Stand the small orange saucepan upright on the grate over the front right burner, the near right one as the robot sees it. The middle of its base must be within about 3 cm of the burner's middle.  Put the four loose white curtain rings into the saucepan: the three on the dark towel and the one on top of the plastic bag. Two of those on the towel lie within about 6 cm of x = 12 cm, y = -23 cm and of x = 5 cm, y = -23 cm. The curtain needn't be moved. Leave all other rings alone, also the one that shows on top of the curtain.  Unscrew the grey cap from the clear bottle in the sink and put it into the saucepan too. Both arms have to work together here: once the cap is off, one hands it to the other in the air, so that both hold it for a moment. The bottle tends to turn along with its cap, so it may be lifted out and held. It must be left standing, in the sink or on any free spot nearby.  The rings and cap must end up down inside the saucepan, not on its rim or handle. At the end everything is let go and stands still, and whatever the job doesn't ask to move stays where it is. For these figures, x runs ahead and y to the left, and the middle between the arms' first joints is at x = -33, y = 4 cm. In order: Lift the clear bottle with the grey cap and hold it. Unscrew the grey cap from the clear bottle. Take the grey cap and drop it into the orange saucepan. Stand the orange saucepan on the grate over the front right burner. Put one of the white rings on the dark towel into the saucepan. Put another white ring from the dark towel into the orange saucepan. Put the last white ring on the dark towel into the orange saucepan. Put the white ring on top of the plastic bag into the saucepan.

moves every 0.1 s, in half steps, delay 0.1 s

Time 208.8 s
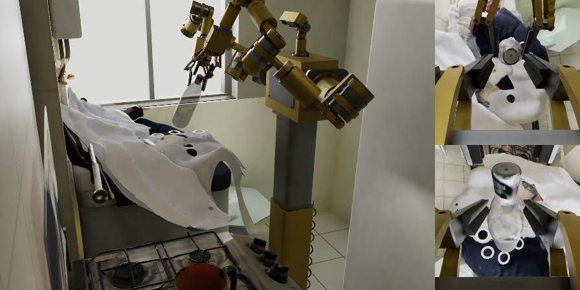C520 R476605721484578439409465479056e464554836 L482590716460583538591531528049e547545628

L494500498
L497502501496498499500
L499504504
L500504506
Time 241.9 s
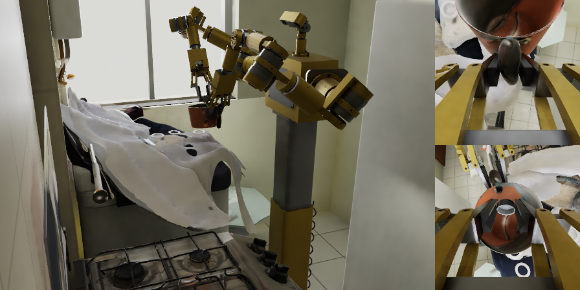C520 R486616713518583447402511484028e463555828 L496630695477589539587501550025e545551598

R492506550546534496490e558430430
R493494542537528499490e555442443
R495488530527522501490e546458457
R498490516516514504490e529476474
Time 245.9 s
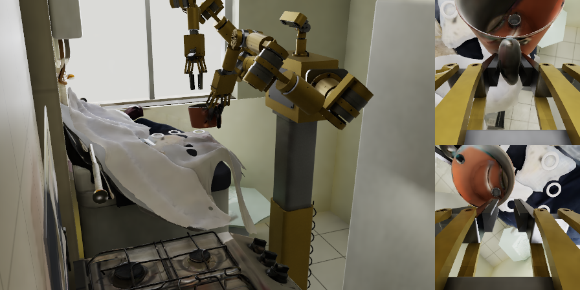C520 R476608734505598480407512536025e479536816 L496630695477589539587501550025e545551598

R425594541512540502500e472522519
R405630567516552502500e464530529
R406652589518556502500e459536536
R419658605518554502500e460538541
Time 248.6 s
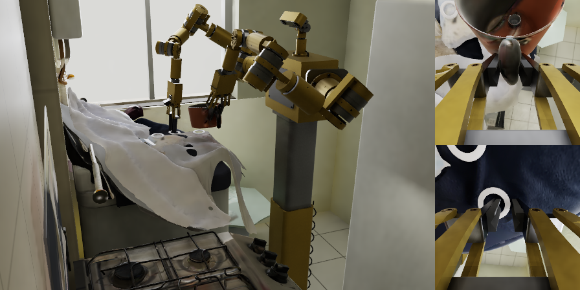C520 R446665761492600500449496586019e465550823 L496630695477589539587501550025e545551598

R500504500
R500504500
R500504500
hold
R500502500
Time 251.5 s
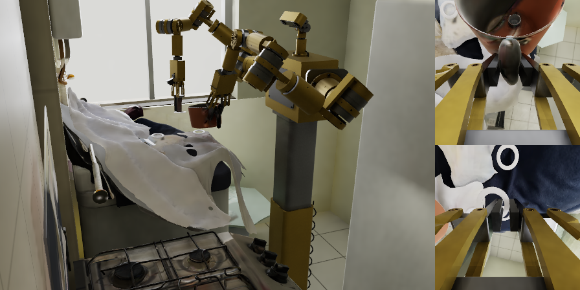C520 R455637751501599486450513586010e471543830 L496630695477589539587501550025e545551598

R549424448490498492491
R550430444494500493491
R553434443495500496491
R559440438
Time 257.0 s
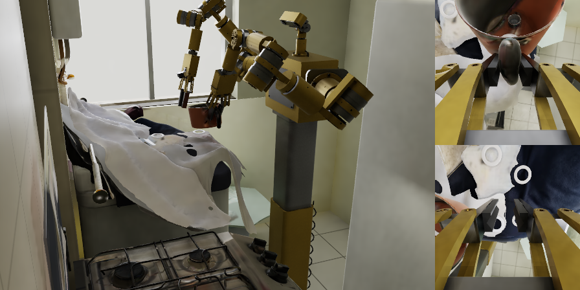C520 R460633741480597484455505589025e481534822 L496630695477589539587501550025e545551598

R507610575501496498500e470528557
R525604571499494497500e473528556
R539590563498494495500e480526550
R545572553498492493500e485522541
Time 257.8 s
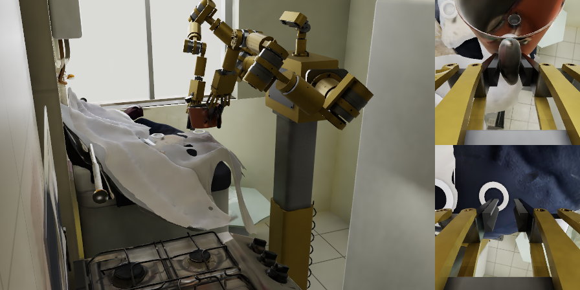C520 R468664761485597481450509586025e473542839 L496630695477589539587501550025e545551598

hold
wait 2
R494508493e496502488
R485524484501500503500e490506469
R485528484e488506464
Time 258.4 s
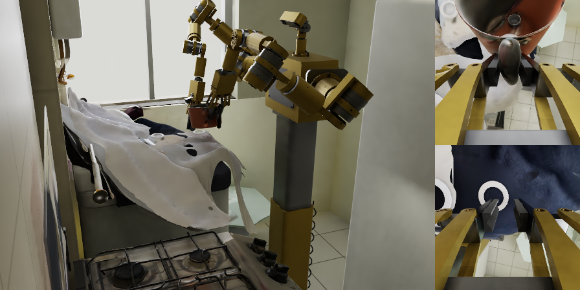C520 R467665761485597480451510586025e472542839 L496630695477589539587501550025e545551598

R495516492e493504478
R499506497
hold
hold
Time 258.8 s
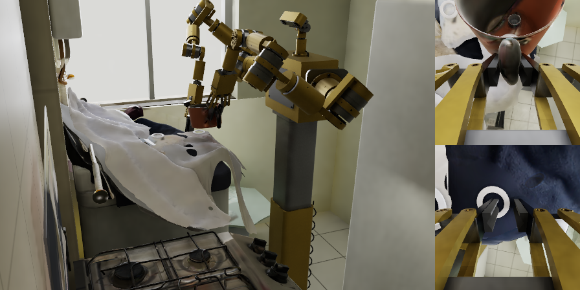C520 R466668759484597481450509586025e471543835 L496630695477589539587501550025e545551598

hold
hold
R500500500499500502493
R498502499501500503493
R498504499502498501495
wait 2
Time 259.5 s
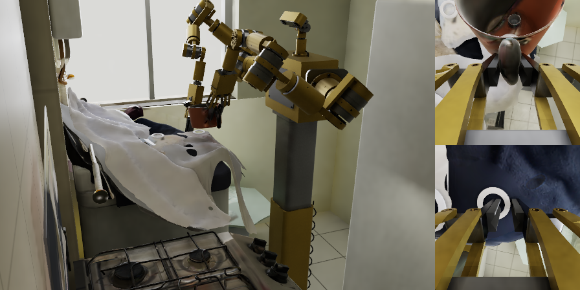C520 R466668758483597481450508586018e471543834 L496630695477589539587501550025e545551598

hold
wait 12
R500500500504502501500
R500502500507504505500
R501502498505502504500
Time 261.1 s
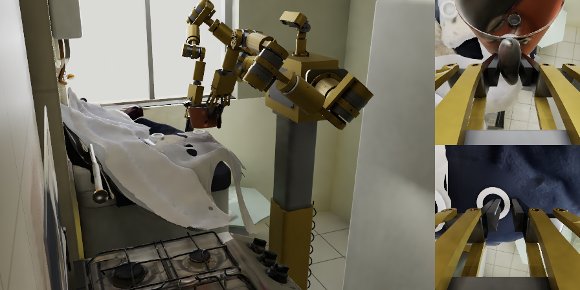C520 R465668759483597482451507587018e471542833 L496630695477589539587501550025e545551598

hold
hold
hold
hold
hold
R499500502
hold
hold
hold
R500498500
R502496501
hold
hold
hold
hold
hold
R498500499
R498502499
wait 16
R500500500500500500482
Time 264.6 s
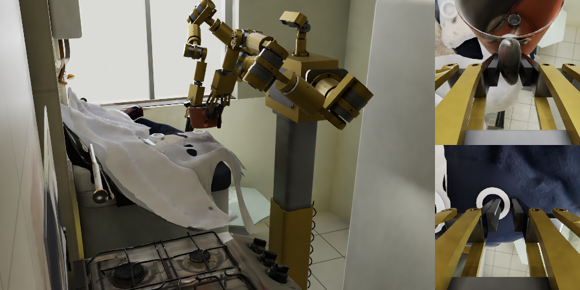C520 R465668758482597484451505587018e472541830 L496630695477589539587501550025e545551598

R500500500500500500482
R500500500500500500491
hold
hold
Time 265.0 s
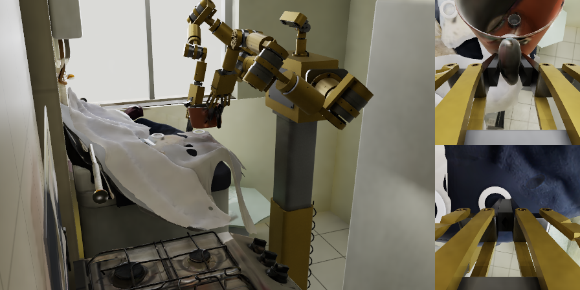C520 R466668758482597484451505587000e472541830 L496630695477589539587501550025e545551598

hold
R500466500497498497500
R500430500495498492500
R502402490493500489500
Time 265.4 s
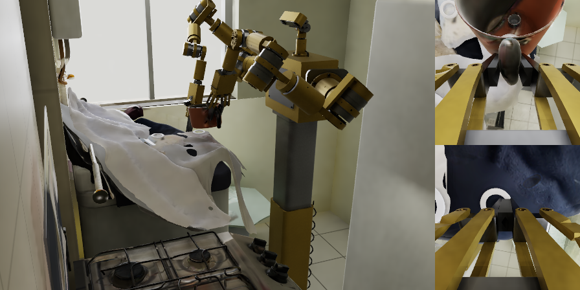C520 R466665760483597485450505586000e473541832 L496630695477589539587501550025e545551598

R502392482492500486500
R508390471494498483500
R512390466496498482500
R514394462496498482500
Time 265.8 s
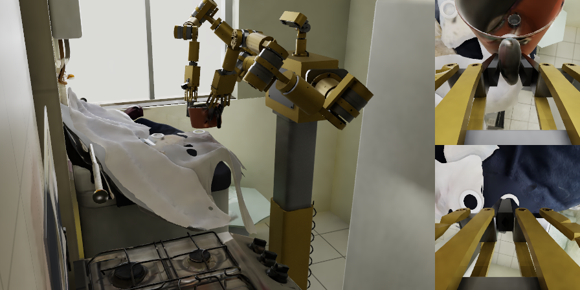C520 R467643756495598481450514585000e474541840 L496630695477589539587501550025e545551598

R514396461496498482500
R522408446498500489500
R531422433498500493500
R541432423
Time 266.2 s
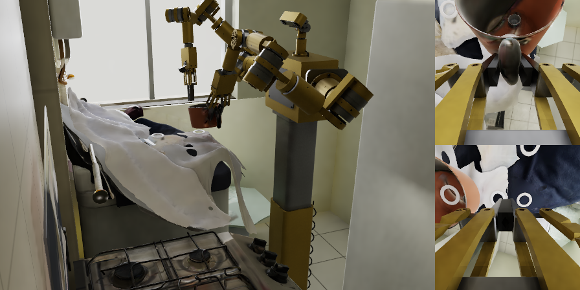C520 R471622747506598479451521585000e476538832 L496630695477589539587501550025e545551598

R541440417
R544442414
R545442412
R542450422
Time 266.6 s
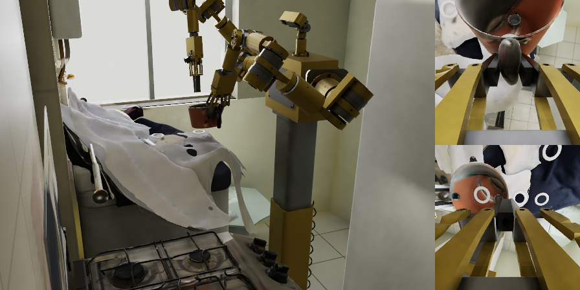C520 R479609730507597479451522584000e482534815 L496630695477589539587501550025e545551598

R538456431
R523476460
R510496484
hold
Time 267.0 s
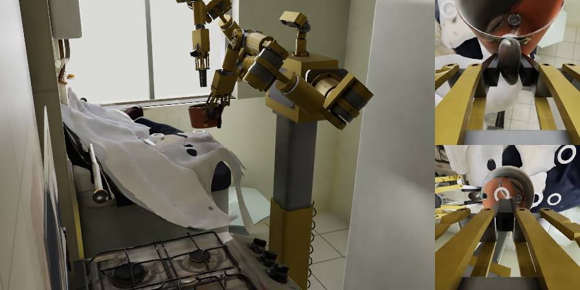C520 R486602719506598479451521584000e489533800 L496630695477589539587501550025e545551598

hold
hold
R496500505501492504514
R493500512502484507508
R493498512501484504507
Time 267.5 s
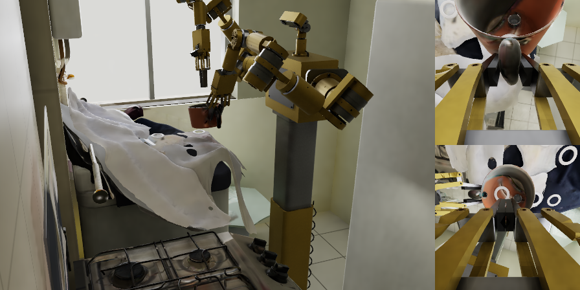C520 R486602720506598480446521582005e489533800 L496630695477589539587501550025e545551598

R495498509501486504500
R495500509501488504505
R495500509501488504506
R495500509501490504505
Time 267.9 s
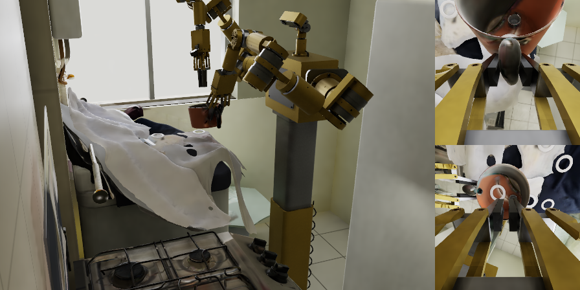C520 R484602722505598481438518576009e488533801 L496630695477589539587501550025e545551598

R495500507501490503508
R497498508501490503507
R496500505501492503505
R496500505499492502500
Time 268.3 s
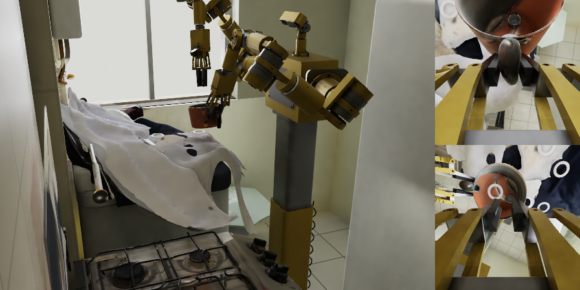C520 R483602723504598482432516571017e488533802 L496630695477589539587501550025e545551598

R498500506499494502500
R498498506501494503500
R499498504
R497500503499496502507
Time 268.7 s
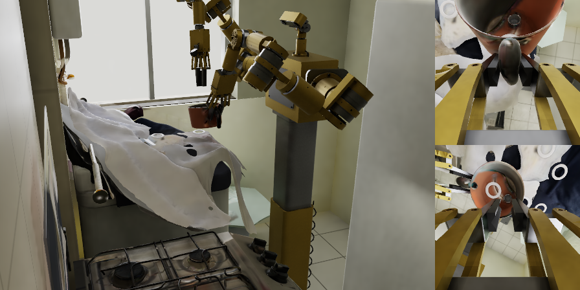C520 R483602725504598483428515568018e488533803 L496630695477589539587501550025e545551598

R497500503499494502507
R499500504499494502505
R499500504499494502500
R498498506501494503500
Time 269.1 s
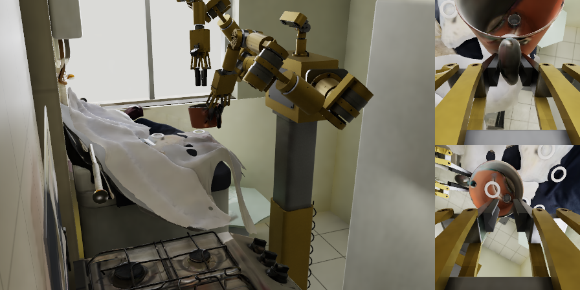C520 R483602726503598483425514565023e488533803 L496630695477589539587501550025e545551598

R496498505501496503500
R497500503501494503500
R499500504499494502500
R499500504
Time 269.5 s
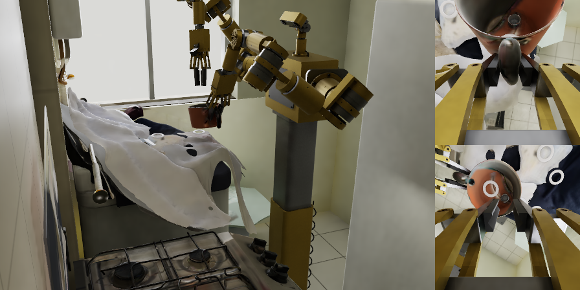C520 R482602726502599483422512562023e488532804 L496630695477589539587501550025e545551598

hold
hold
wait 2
R495506502501496503500e500500500
R479522510502490507500e490504509
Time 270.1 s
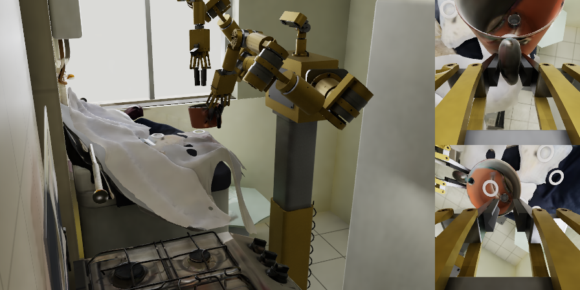C520 R482602727502599483421512561023e487532805 L496630695477589539587501550025e545551598

R458544521505484510500e477508521
R443564532505476515500e469514533
R433582544506470517500e460520545
R431596554508462518500e455524554
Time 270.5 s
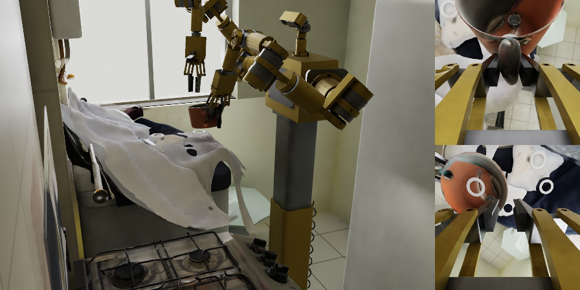C520 R472612731494599485412502547023e483534810 L496630695477589539587501550025e545551598

R435606561510454521500e453530557
R444610565510448521500e454534562
R461612565508444518500e457538565
R479610563509442516500e461540565
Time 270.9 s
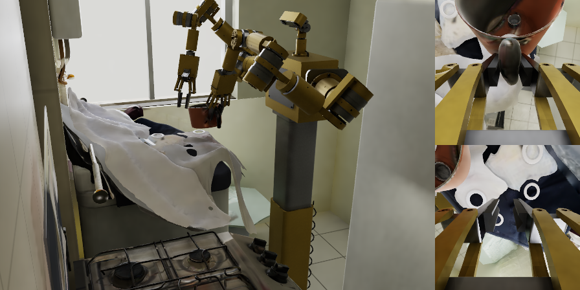C520 R459634743484598487402485512023e474540822 L496630695477589539587501550025e545551598

R500604559506442513500e467540562
R515594552505444508500e474538561
R526580546504450508500e478534554
R532564535501458504500e483530545
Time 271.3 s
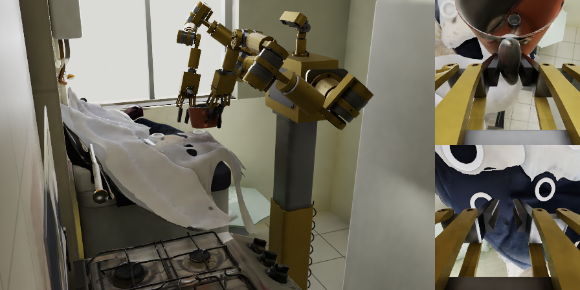C520 R459654753480597483408476469024e468547834 L496630695477589539587501550025e545551598

R531546526499468502500e489524536
R520528516499482502500e494514521
R508512507500494500500e497506508
hold
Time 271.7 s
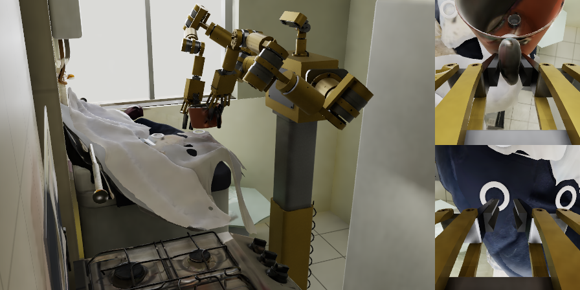C520 R464662758482596479417474452024e466551840 L496630695477589539587501550025e545551598

hold
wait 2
R500508494e497502490
R499524480499500502500e492506476
R501530479e491508473
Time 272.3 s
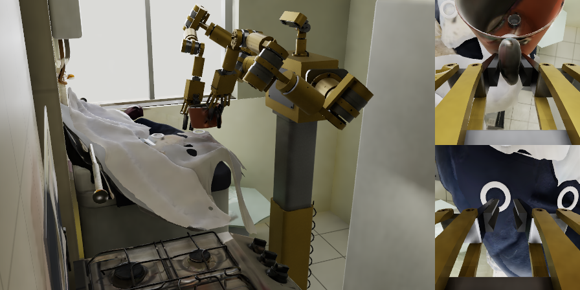C520 R463664757482596479417473452024e465552840 L496630695477589539587501550025e545551598

R503518491e495504485
R503506499
hold
hold
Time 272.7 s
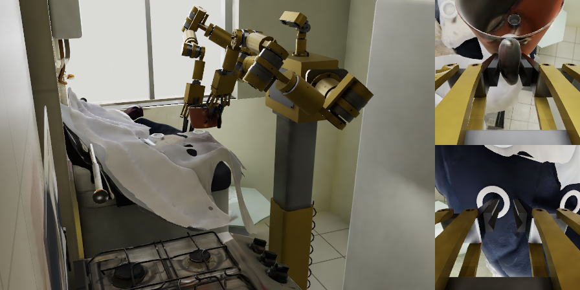C520 R463666755481596479417473452024e464553836 L496630695477589539587501550025e545551598

hold
R500500500498498499494
R500504500498498499494
R500504500
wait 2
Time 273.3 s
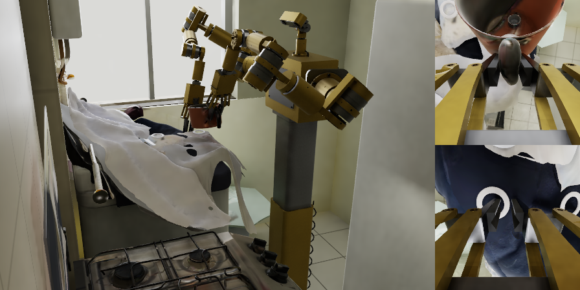C520 R464667754482596478417473451018e464553836 L496630695477589539587501550025e545551598

R501502498
hold
R500502500
R498502499
R498504499
R500500500
R500500500
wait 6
R500500500500500500482
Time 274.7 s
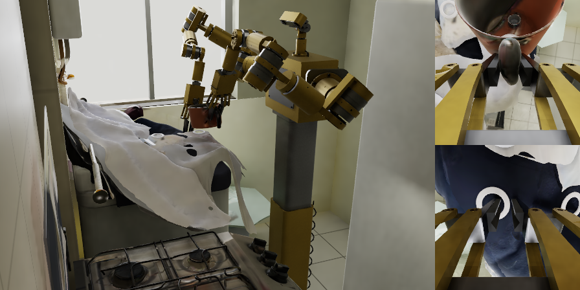C520 R464668754482596478417473451018e464553836 L496630695477589539587501550025e545551598

R500500500500500500482
R500496500500502500490
R499496502500500500492
R498498499500500500492
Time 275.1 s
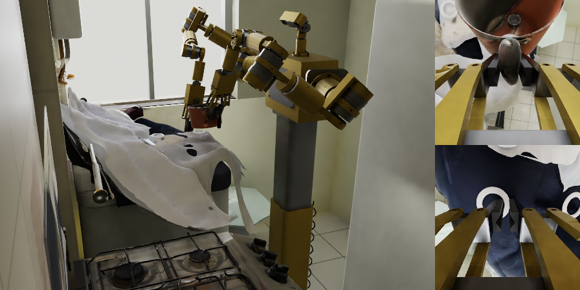C520 R464668755482596478417473451009e464553836 L496630695477589539587501550025e545551598

R500500500500500500492
R500488500498512495492
R500476500496524492492
R499468497495530490492
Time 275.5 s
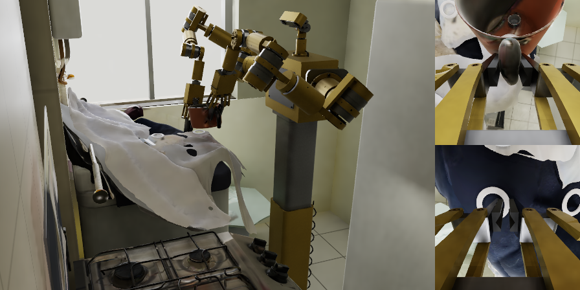C520 R464666755483596479414475456009e464553837 L496630695477589539587501550025e545551598

R499464497496532488492
R497462497496534488492
R497462497494536487492
R499462497494536487492
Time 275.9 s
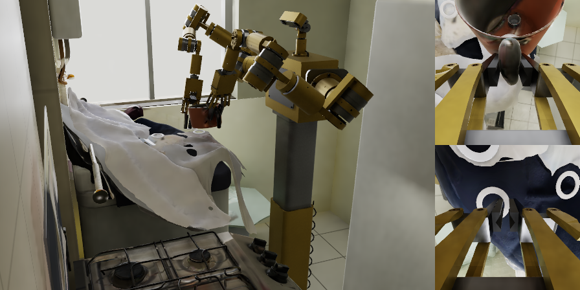C520 R464660755486597480404482479009e466551838 L496630695477589539587501550025e545551598

R498460499496534488492
R500460494496534488492
R502458490498536489492
R504458489498534487492
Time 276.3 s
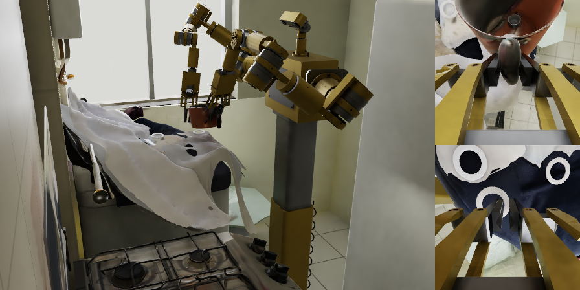C520 R464652755491598481401492507009e468549840 L496630695477589539587501550025e545551598

R506458485498534487492
R506458485498536487492
R507458486500534489492
R507458488500534489492
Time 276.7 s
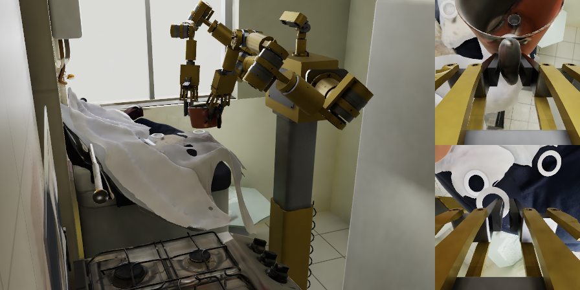C520 R466643753495598482406502534009e470546837 L496630695477589539587501550025e545551598

R507458486498534487491
R506458485498534487491
R506458485498534489491
R507458486498534489491
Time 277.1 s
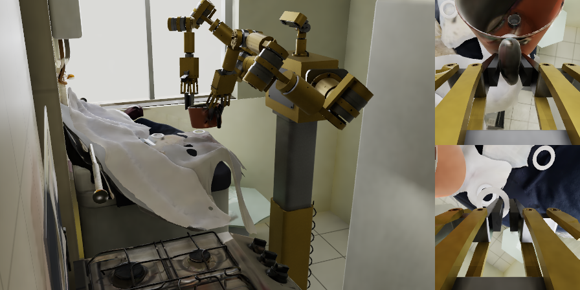C520 R468634750500598481418511557009e472542834 L496630696477589539587501550025e545551598

R507458488498534487491
R505458487500534487491
R506458485500534487491
R513456475500530489491
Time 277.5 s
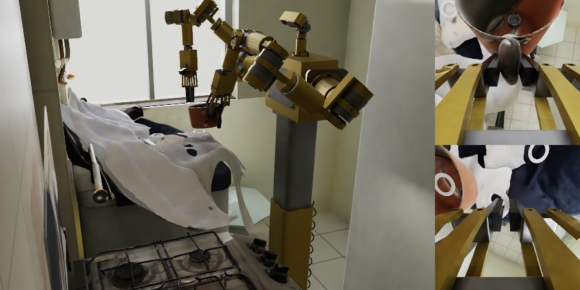C520 R469626747505598480437518576010e474540831 L496630696477589539587501550025e545551598

R518452468499526491491
R531446445499512497491
R542442426
R551442419
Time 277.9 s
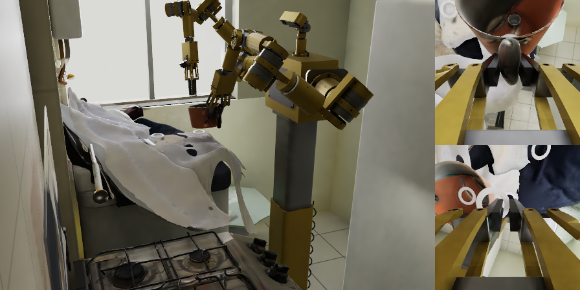C520 R474615739507598479451521584010e478536822 L496630696477589539587501550025e545551598

R552442417
R546448425
R542454432
R525476460
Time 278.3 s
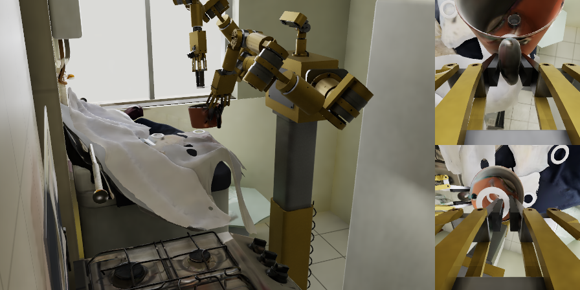C520 R483603723506598479451521584010e486533806 L496630696477589539587501550025e545551598

R510496484
hold
hold
hold
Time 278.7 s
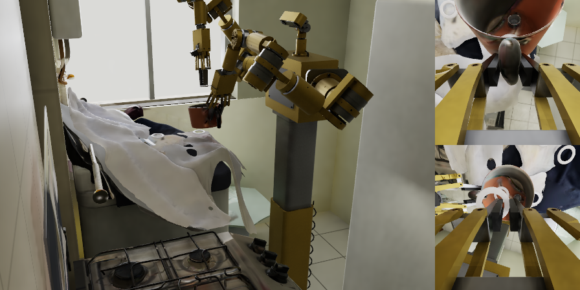C520 R486601719506598479450521584010e489533800 L496630696477589539587501550025e545551598

R498514495e494504500
R492556480500502500491e484514496
R492604469502504501491e471524492
R500636472e464534489
R515642478e461538490
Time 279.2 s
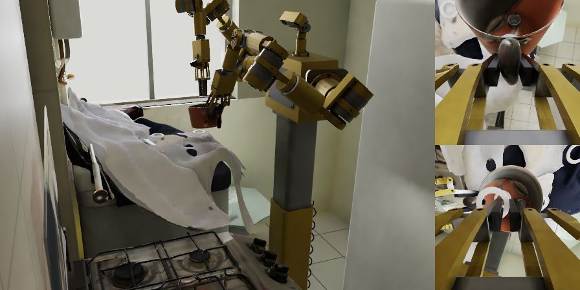C520 R485615714505598479451521585010e486536799 L496630696477589539587501550025e545551598

R524624487501496496491e467534492
R523580496e478522496
R510534502e490510498
R502508501
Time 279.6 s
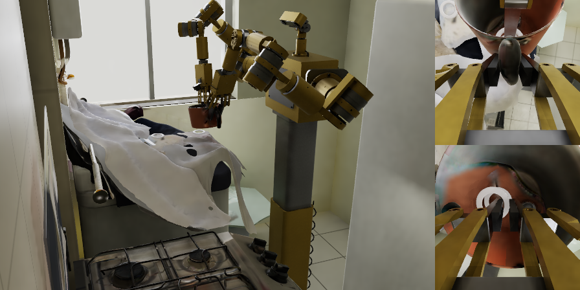C520 R489636712507598480450521584009e480542797 L496630696477589539587501550025e545551598

hold
hold
hold
R500500500500500500529
R500500500500500500529
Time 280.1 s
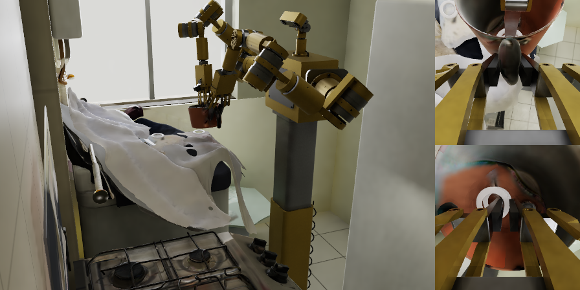C520 R489637712507598480450521584011e480542797 L496630696477589539587501550025e545551598

R500500500500500500525
R500500500500500500507
hold
hold
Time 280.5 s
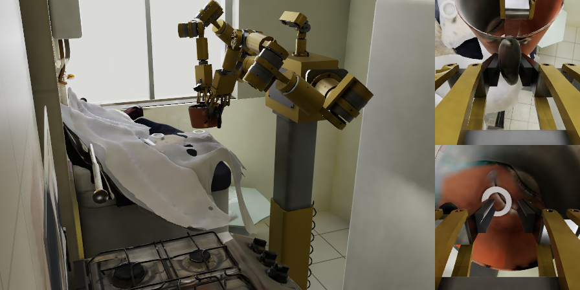C520 R489637712507598480450521584037e480542797 L496630696477589539587501550025e545551598

hold
R498466506
R494434511
R487412512
R482402515
R462412522505500510492
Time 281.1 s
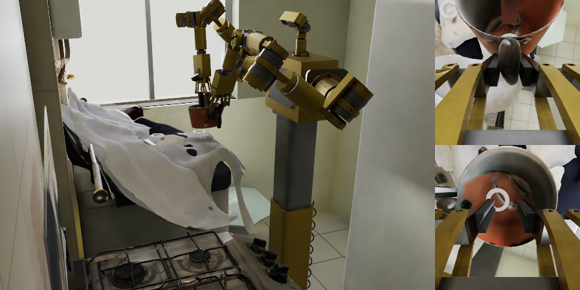C520 R486624714507598481450520585037e483539798 L496630696477589539587501550025e545551598

R442426530508502518492
R440440529510502521490
R441450527508502520495
R467474514505500510500
